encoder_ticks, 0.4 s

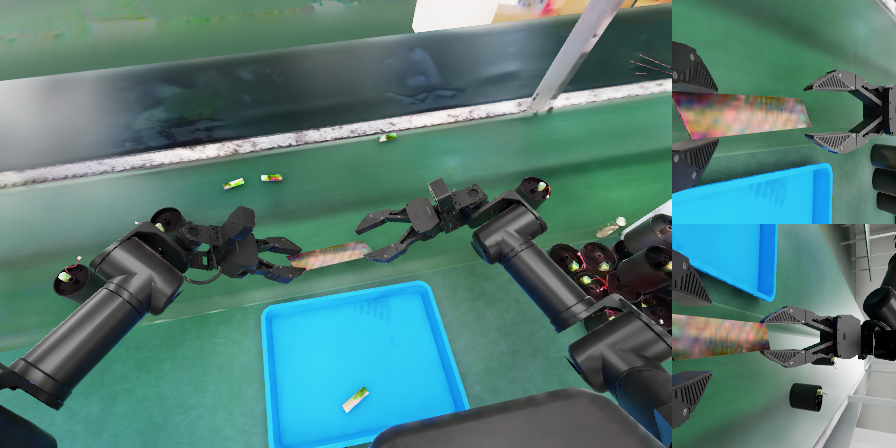R joints -27 -30 27 -73 -17 0 79, 477 -57 83, -5 93 -37, 100 6 0, 62. L joints -61 54 -78 -88 39 12 -51, 467 99 72, 4 -75 -66, -100 -5 0, 43. Camera 142 73 784, 49 -10 -87, -19 -98 0
1738,1703,2352,1217,1850,2045,2947,62,1356,2666,1166,1041,2496,2180,1467,43

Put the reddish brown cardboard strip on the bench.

1737,1709,2355,1231,1854,2034,2948,62,1356,2666,1166,1041,2496,2180,1467,0
